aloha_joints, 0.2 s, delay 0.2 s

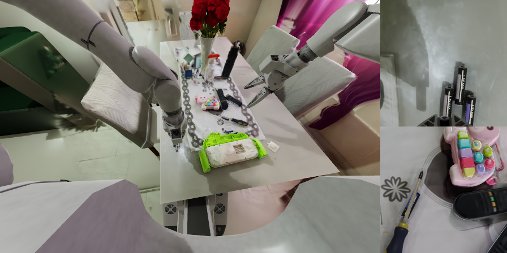R joints -16 -82 -27 -115 17 -34 78, 487 -291 173, 17 35 -92, 98 -13 14, 119. L joints -74 28 142 -140 -10 14 -45, 291 91 64, -1 1 -100, -18 98 2, 8. Base. Head 0 58. Camera 47 24 588, 52 0 -85, -1 -100 -1
[-1.295, 0.494, 2.473, -2.452, -0.169, 0.253, -0.793, 0.07, -0.287, -1.432, -0.472, -2.010, 0.294, -0.597, 1.356, 0.99, 0.000, 0.000, 0.000, 0.000, 1.007]

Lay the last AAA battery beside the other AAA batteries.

[-1.345, 0.543, 2.659, -2.601, 0.019, 0.278, -0.713, 0.04, -0.287, -1.432, -0.472, -2.010, 0.294, -0.597, 1.356, 0.99, 0.000, 0.000, 0.000, 0.000, 1.007]
